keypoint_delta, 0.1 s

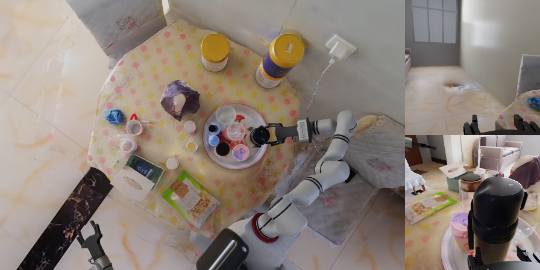R 276 1376 116, -82 56 -9, -11 0 99, 63. L -491 1321 -276, -54 28 79, 82 -5 58, 63. Camera 1534, -1 100 8, 100 1 0

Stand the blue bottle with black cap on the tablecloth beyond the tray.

R513486509505516510514513520
